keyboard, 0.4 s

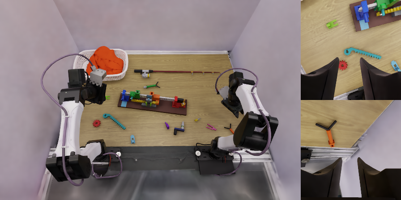R 479 812 374, 36 93 -3, 80 -29 52, 29. L -249 725 428, 25 76 60, 92 0 -38, 41. Camera 938, 0 87 49, 100 -1 0

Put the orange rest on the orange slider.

R> d12 f32 s28 k3 e4 j7
